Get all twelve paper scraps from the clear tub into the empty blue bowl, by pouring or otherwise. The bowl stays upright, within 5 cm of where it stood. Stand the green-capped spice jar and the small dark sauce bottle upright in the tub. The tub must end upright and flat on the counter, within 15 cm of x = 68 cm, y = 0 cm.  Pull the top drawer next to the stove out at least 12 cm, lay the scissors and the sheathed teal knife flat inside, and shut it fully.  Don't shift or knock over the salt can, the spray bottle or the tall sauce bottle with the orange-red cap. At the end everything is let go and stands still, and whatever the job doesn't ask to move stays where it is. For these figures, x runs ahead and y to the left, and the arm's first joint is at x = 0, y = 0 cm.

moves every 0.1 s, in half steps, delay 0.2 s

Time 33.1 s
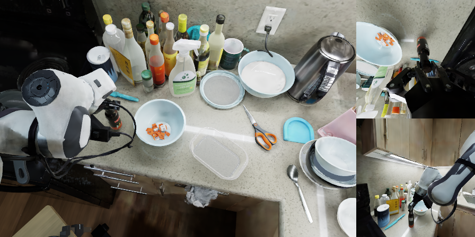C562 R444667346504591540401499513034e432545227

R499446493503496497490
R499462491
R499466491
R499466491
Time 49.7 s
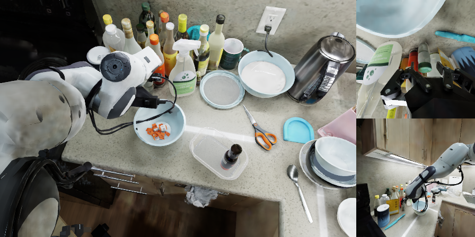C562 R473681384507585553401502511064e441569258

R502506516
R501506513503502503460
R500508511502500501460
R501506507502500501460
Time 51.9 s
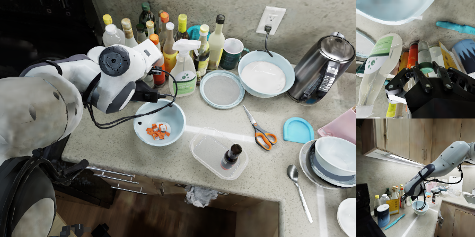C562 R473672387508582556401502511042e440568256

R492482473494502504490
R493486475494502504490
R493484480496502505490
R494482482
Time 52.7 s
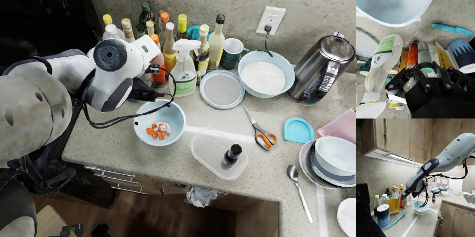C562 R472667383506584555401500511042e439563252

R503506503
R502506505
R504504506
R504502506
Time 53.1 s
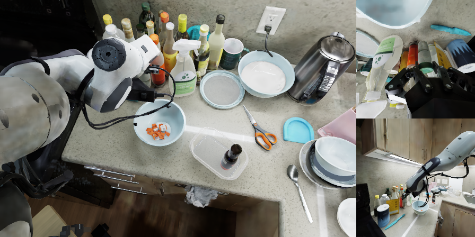C562 R472667382506584554401500511042e438562251

R504502506
R501502507
R501502507
R500502506
R500502506
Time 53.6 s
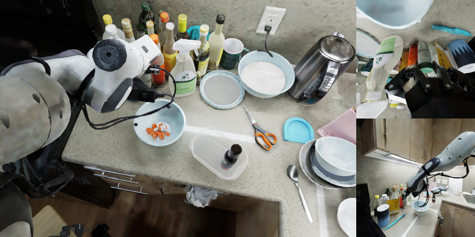C562 R472667382506584554401500511042e439562251

R508488497500502500490
R514474486
R529454467501506498490
R541436450501510498490
R546430431500514500490
R546434415499514502490
R544444406497516503490
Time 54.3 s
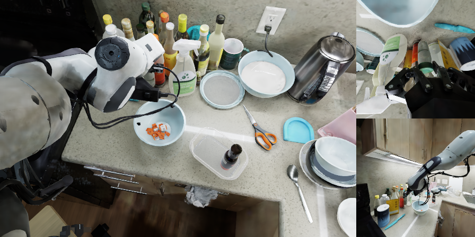C562 R477663381509583555401501515042e439560249

R545454402497516503490
R546466400497518503490
R548474401497518503490
R550484402498518504490
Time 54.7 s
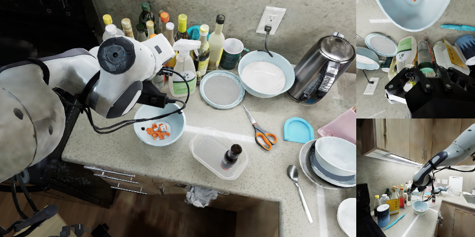C562 R486655372513583554403501522042e439554242

R553488403499518502490
R555492406499520502490
R556492408500520500490
R556492413502520501490
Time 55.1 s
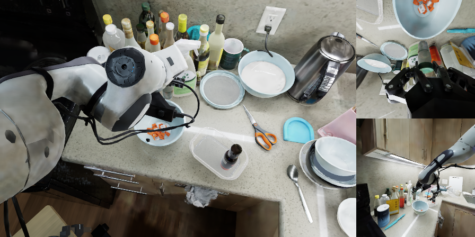C562 R497654359517584551405500532042e439550235

R558492414503520499490
R558492414503520499490
R558494414503520499490
R557496415503518499490
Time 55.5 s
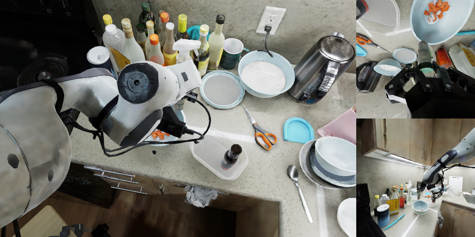C562 R505654350521585549408500540042e440548232

R557498415503520497490
R554504417503522497490
R552510418503522497490
R548522421503524499490
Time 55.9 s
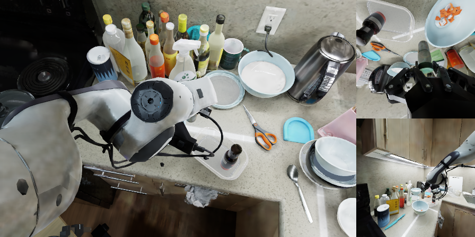C562 R516656339526585546413501549042e441547229

R546530422503528499490
R541542428504530500490
R538554436503530497490
R527568451503526497490
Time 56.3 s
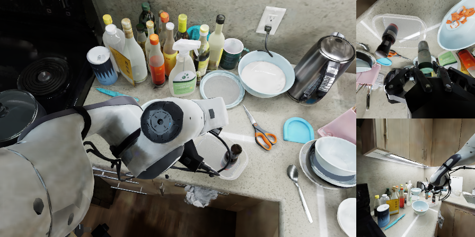C562 R524660328531585542419500559042e443547228

R522572464503520497490
R514560476503516497490
R511552485503510497490
R508542490503508497490
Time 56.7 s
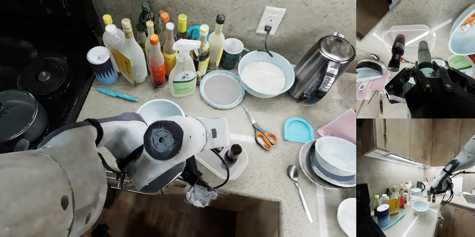C562 R528669321536585539426501568042e445549232

R504534495505506498490
R506528496505504498490
R505522498505504498490
R508518497503504497490
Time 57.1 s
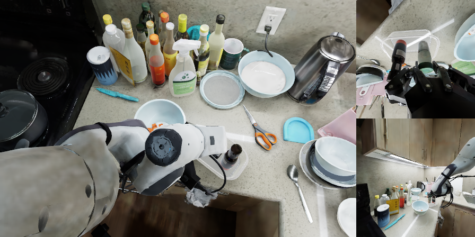C562 R528676320537585538428501569042e448552235

R507516499503504497490
R506514500503504497490
R508514501504504495490
R508510501504504495490
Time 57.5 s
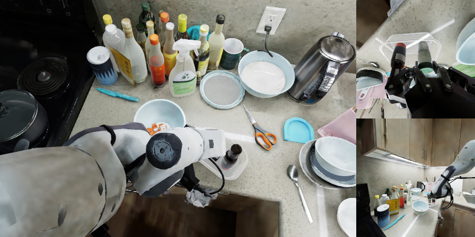C562 R528680320537585537428500570042e450553236

R508506501504504495490
R507504499
R507504499
R507504499
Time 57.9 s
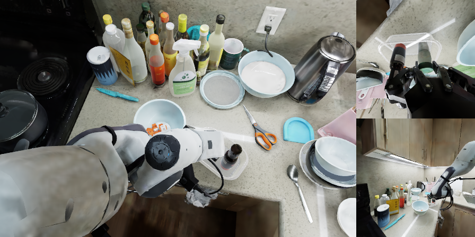C562 R528681320538584538428501570042e451554237

R507504499
R505504498
R505504498
R503504497
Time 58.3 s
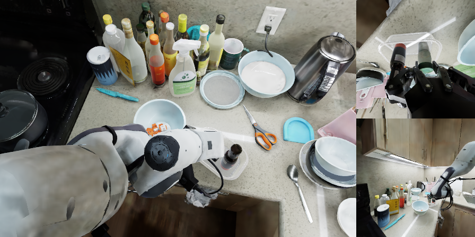C562 R529681320539584538429500570042e451555238

R501504498
R501504498
R501504498
R501504498
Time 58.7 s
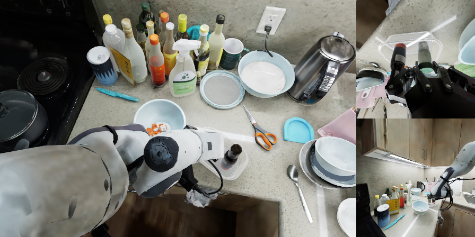C562 R529681320539583539430500571042e451555238

R501504498
R501504498
R499504497
R499504497
R499504497
R499504497499500502517
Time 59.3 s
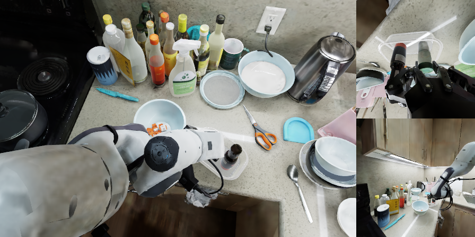C562 R529681320539583539429500571042e451555238

R499504497499500502517
R499504497499500502517
R498500499499500502512
R498490504
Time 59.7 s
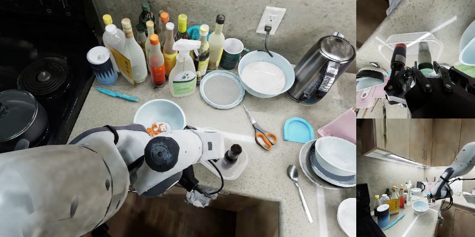C562 R529682320539584538429501571051e451555238

R499482508
R499482508
R497484503
R496488498
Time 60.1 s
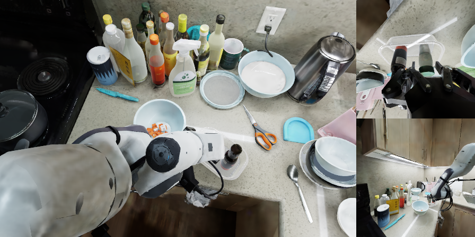C562 R529683320539584538429501571059e452556239

R495492496
R493496495
R494500493
R489486489
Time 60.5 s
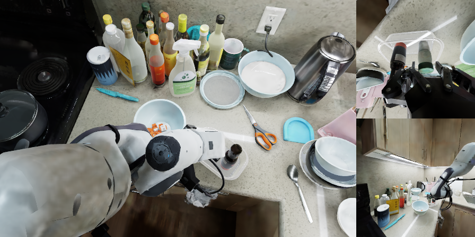C562 R530681321539583539429500571059e451555238

R485470483
R481452479
R478440476
R466444466497500507500
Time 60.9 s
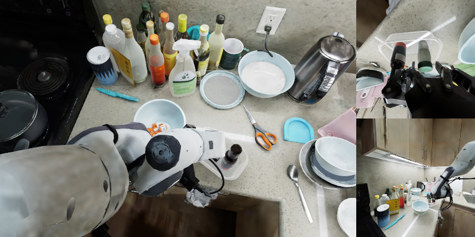C562 R529680320539584539429500571059e450554237

R457452458496498514500
R445472445495498528500
R437486433495498539500
R434502425496496546500
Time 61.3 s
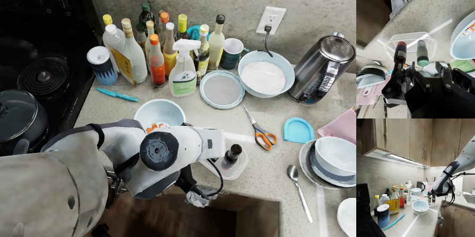C562 R525672317534586538429498571059e445549230

R434512425499494549500
R434526429505492550500
R437536433510492548500
R442548437516492546500
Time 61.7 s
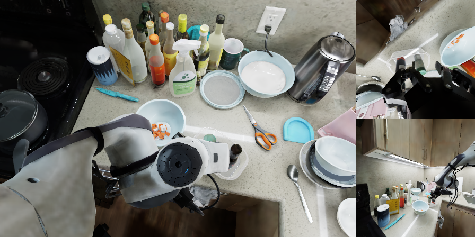C562 R515673307511593536430482569059e443544220

R447556441518492544500
R451562445522492542493
R459570448524494540493
R464580450527496539491
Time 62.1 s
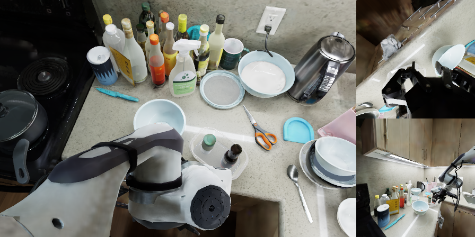C562 R504678298485589544435458563058e445543217

R466588451529496540500
R470596453530498538493
R468600456530498538500
R469604461530500536493
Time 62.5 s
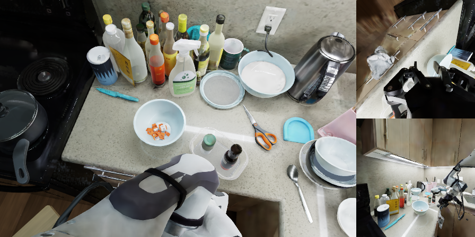C562 R495687291463572558445432549048e453547219

R468606467530500536500
R468608472530502536495
R467610475530502536500
R463612480530502536495
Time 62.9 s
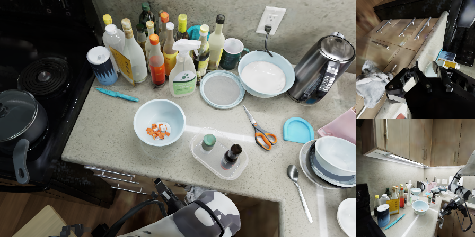C562 R487695287452554569457417536041e465554223

R457614484528502536500
R453616489528502536495
R447614493528504536500
R442612498527504535500
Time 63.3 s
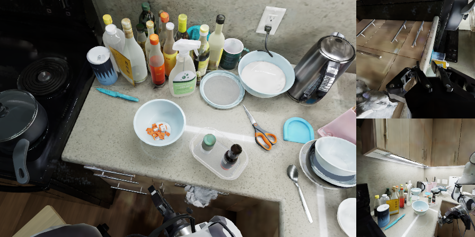C562 R480705284444532577473406519036e482569227

R441608501525504534500
R455590499515502526500
R459580505510500522500
R465568507508500516500
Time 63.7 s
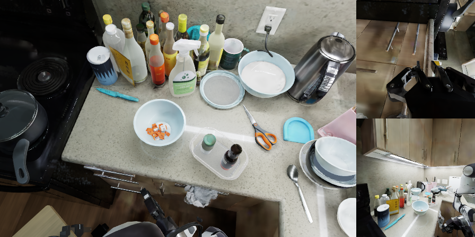C562 R471715285443510581488401504033e494589229

R466558508505500515500
R470554505504500512500
R473548502500498511500
R476542501497498507500
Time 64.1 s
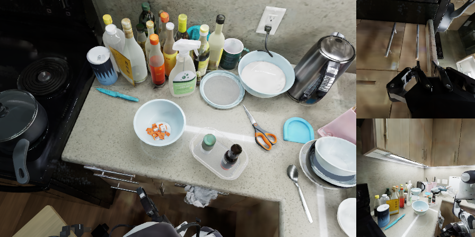C562 R467720288443500582495400496033e498600229

R478538502495498507500
R478536502493498506500
R478536502493498506500
R477538499491498505500
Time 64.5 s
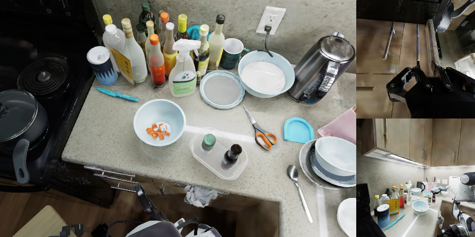C562 R464721291443496582497400493033e499604230

R478540495491498505500
R480542492490498504500
R481544488490498502500
R483544484490496502500
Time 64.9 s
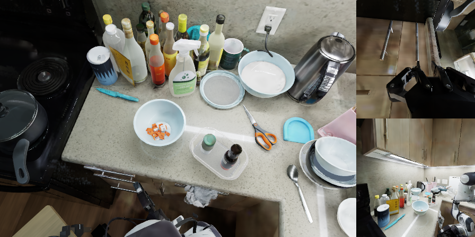C562 R464720293444495583498400492033e499604230

R481544483490496502500
R483544484490496504500
R485540485490496502500
R488532486490496502500
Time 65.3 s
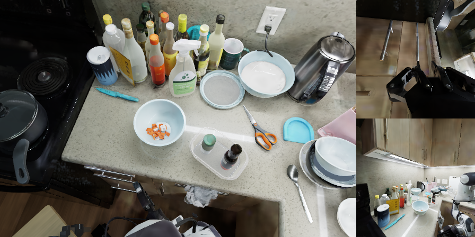C562 R463721293444495583498400493033e499605230

R495520491493496501500
R500508496
hold
R502494501
